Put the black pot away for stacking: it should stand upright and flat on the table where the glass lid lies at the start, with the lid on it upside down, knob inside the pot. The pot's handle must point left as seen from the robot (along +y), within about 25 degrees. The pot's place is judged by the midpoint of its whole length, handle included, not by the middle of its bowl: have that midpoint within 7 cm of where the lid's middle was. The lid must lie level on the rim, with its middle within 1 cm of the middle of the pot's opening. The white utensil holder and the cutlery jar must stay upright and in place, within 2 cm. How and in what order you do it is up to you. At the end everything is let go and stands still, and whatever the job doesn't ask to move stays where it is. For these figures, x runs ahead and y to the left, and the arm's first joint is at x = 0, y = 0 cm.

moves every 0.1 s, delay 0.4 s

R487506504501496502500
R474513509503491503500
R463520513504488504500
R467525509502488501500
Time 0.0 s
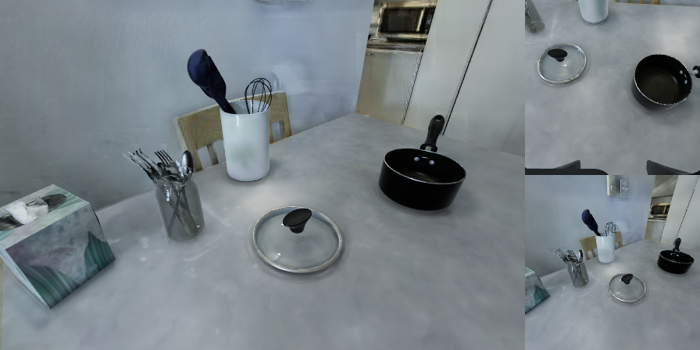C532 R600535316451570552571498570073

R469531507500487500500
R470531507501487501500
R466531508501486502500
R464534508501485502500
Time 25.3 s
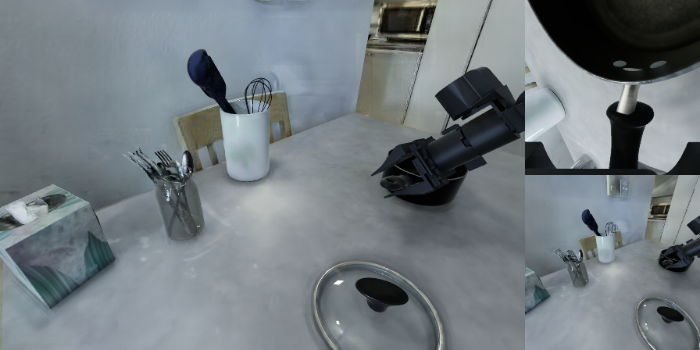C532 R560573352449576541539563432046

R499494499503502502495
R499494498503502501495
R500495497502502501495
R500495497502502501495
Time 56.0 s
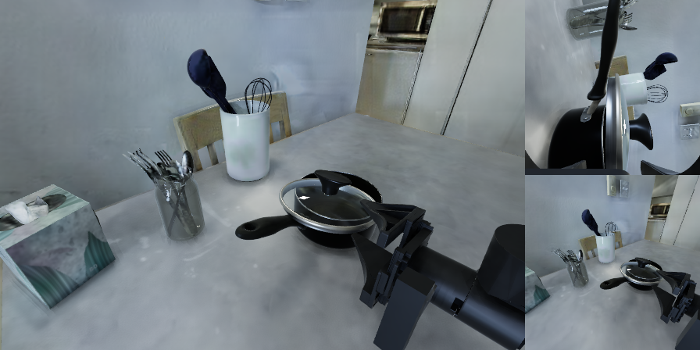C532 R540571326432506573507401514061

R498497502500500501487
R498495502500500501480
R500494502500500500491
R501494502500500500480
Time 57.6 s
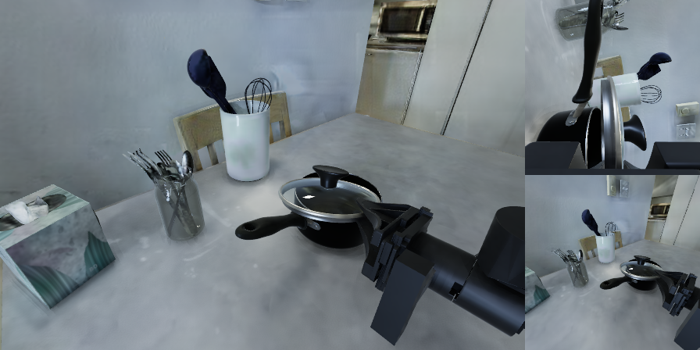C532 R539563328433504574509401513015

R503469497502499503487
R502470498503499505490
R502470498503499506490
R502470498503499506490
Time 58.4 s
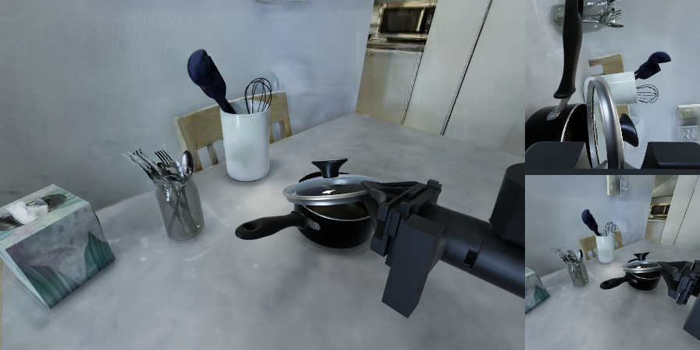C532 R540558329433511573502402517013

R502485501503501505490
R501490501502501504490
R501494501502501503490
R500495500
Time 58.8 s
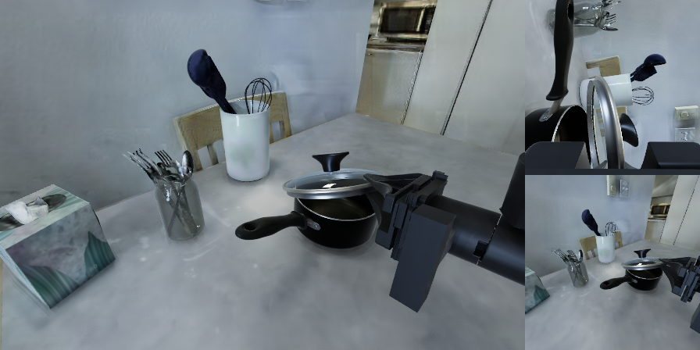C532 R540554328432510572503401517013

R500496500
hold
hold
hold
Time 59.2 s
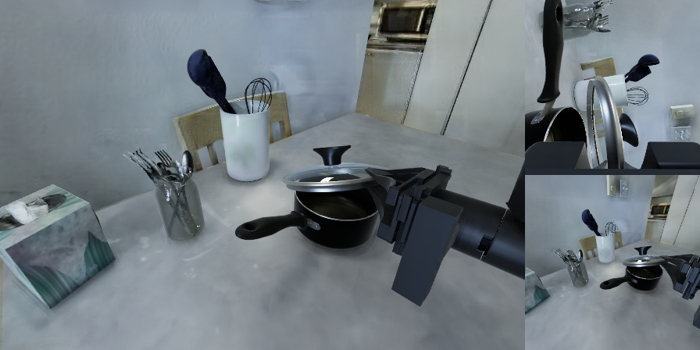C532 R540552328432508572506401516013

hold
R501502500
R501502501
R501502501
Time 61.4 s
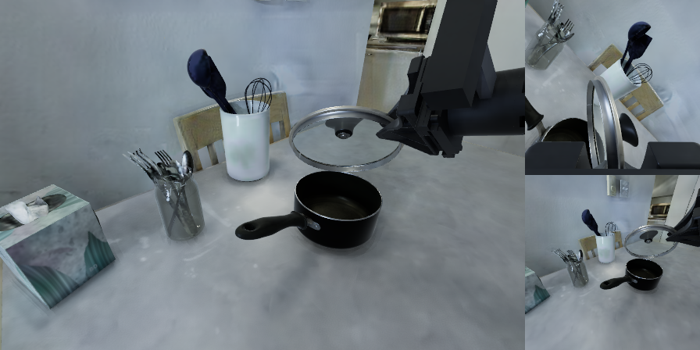C532 R544537333437533571545441567013

R494492489442524564490
R495498490442524564490
R493498491442524565490
R492493492443524566490
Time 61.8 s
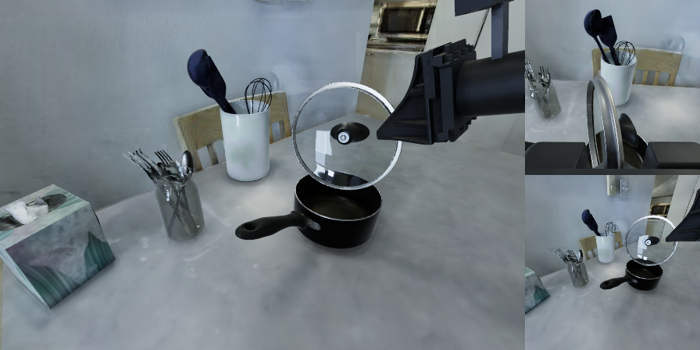C532 R545537334438531572576503565013

R491485494444525568490
R495477499459519554490
R499471504474512539490
R503471508486506526490
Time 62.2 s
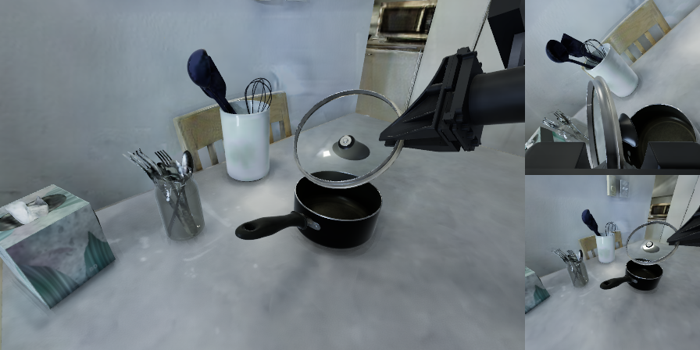C532 R546541332441535573569568524013

R506475510493503518490
R507486508496502514490
R507498505496500510490
R503515502496499508490
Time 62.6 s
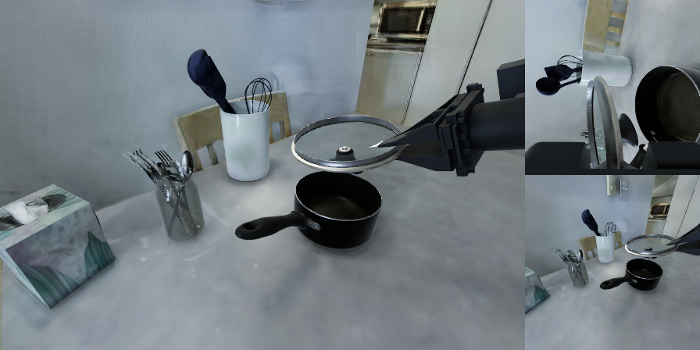C532 R547542332441537572535592482013

R500526500496498507490
R497520500496499507490
R495524500496499507490
R494527502496499506490
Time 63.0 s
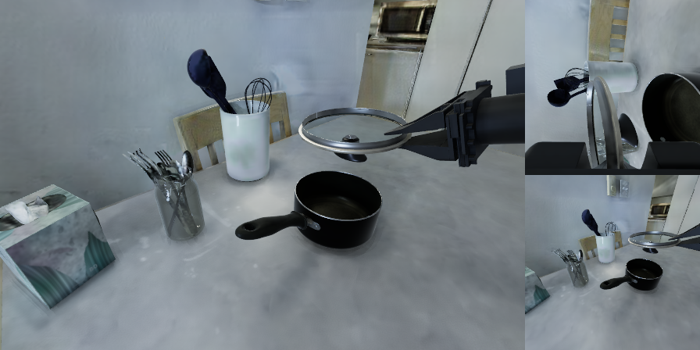C532 R550542335442534574530593480013

R495530502496499506490
R495530501495499505490
R496526501495499505490
R496520501495499505490
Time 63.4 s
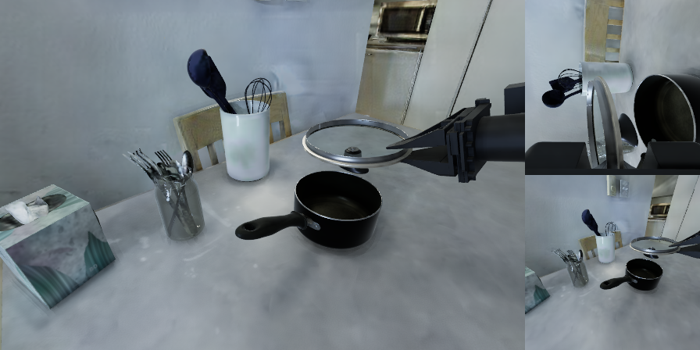C532 R551547335441533574528594481013

R495516502496499505490
R496515502495499505490
R496517501495499505490
R497520500495499504490
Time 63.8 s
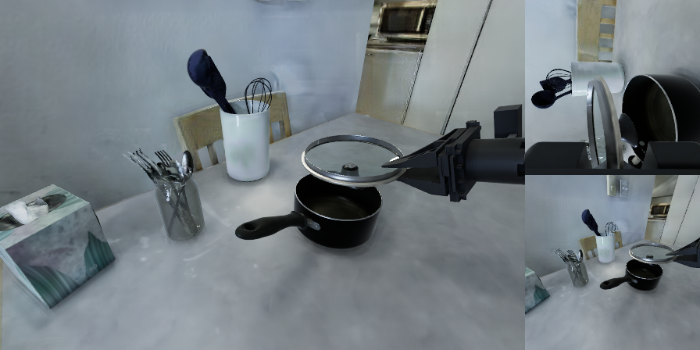C532 R551555335441533573529594481013

R497522500494499504490
R497519499494499503490
R497515499494499504490
R497511499495499504490
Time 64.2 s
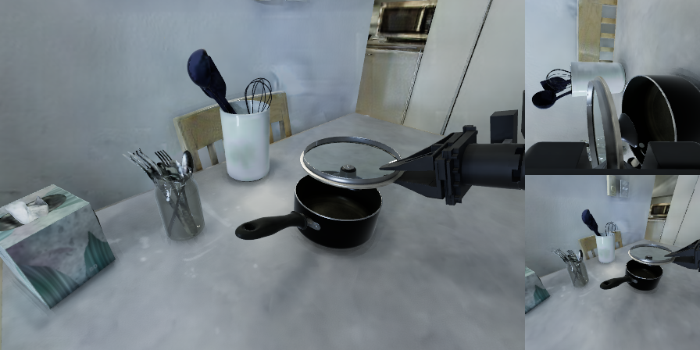C532 R551557336440531574527595482013

R497510500495499504490
R497511499494499504490
R498512499494499503490
R498512499495500502490
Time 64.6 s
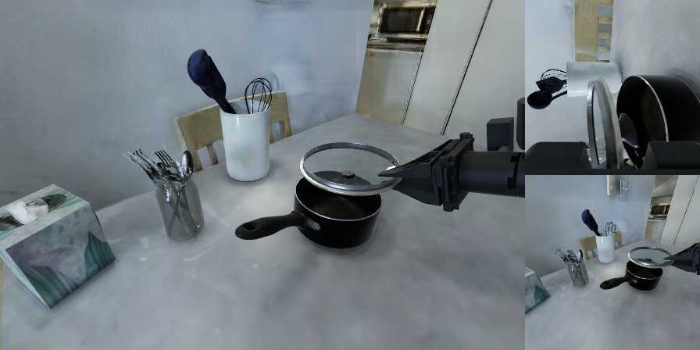C532 R551559336440532574527594482013

R499508499496500502490
R499503499
hold
R499497501
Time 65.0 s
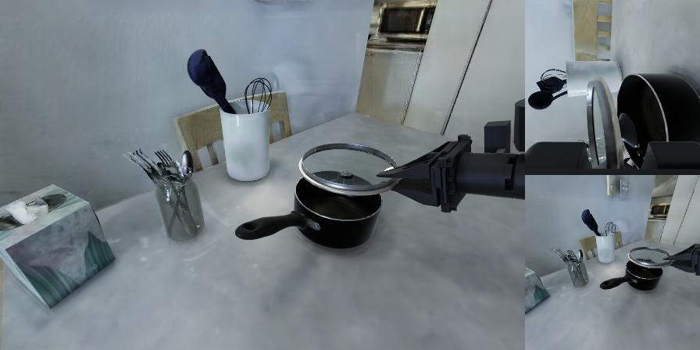C532 R550560336439532573526594479013

R500498501
hold
hold
hold
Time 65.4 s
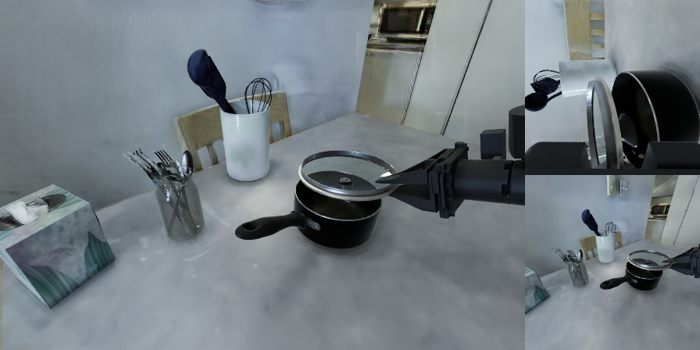C532 R550562335439533572524594476013

hold
R499509503501500499490
R498516505
R498517504501500498490
R498517504
R498511503503499498490
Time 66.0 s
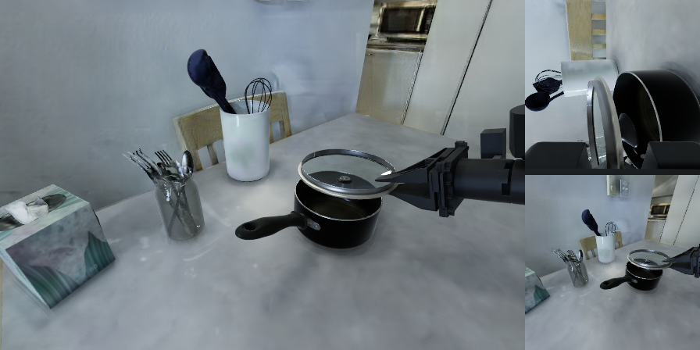C532 R550562335439533572523594477013

R497507504504499499490
R497506504504499500490
R498504503503499500490
R498503503503499499490
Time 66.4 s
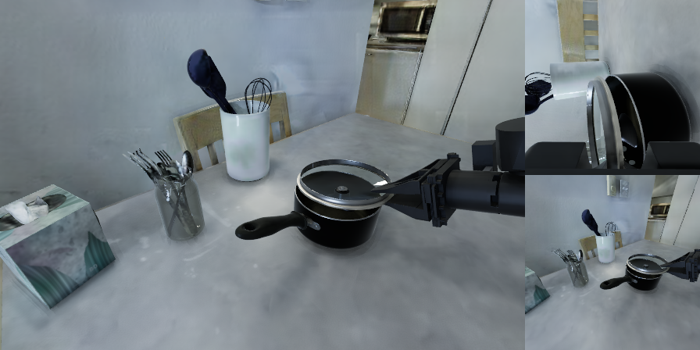C532 R550569337440535572525594475013

R498504502503499499490
R497505501
R498506501
R498504500
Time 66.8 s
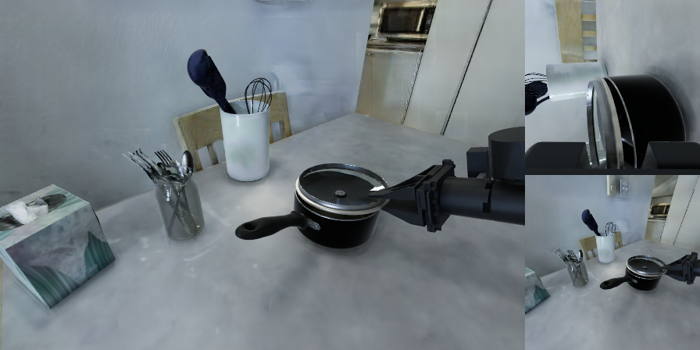C532 R550571337440534572525594476013

hold
hold
hold
hold
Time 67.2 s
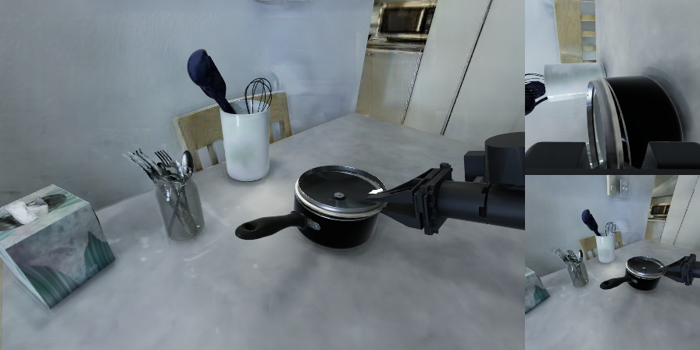C532 R549573338440534572525594477013

hold
hold
R498501500
R497502500
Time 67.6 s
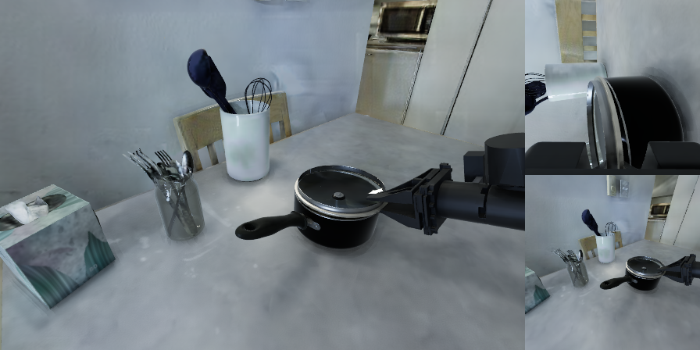C532 R549573338439533572525594478013

R497501500
R497499500
R498498500498500499514
R499497500496500497507
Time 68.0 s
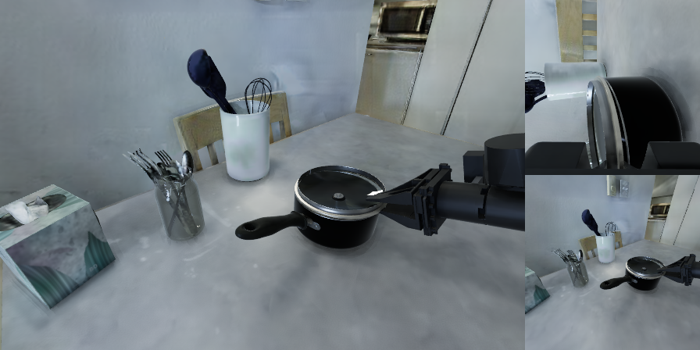C532 R549573338439533572526594479013

R500497499494501495506
R503501495490500492494
R505501493488500489505
R506497493486501488500
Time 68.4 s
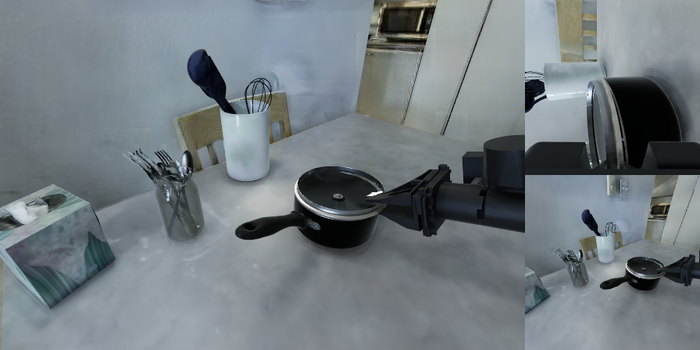C532 R549572338439531573524595480025

R506496492484500487507
R507499491481500485505
R509505489479500483506
R511509486477501481500
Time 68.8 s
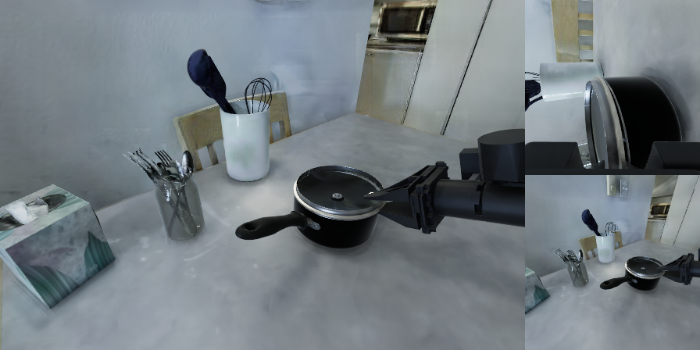C532 R549573338441537571529593476020

R516511484479501483500
R519510482482501485500
R521510479485501488500
R522507479488501491500
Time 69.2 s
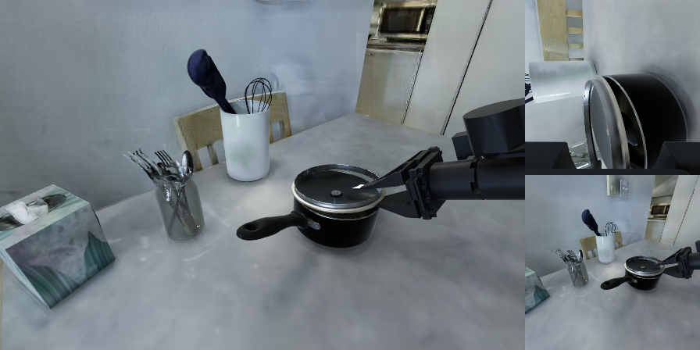C532 R547570339445551566538586466029

R523495477491501494505
R527490472492501494505
R532487466492501494517
R534487464492501494514
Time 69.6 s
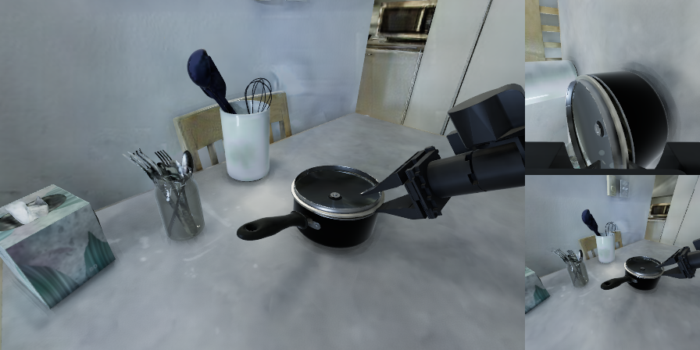C532 R549571337449561561545579458029

R535495465491501492519
R534507464490501490510
R529521468489501488507
R525530472488501487500
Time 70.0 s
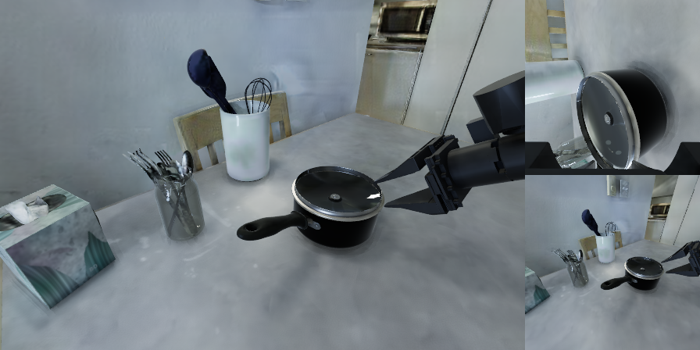C532 R552563334448559562542581459045

R522532478488501487500
R521531481489501487500
R521530481489501488500
R521529482489501488500
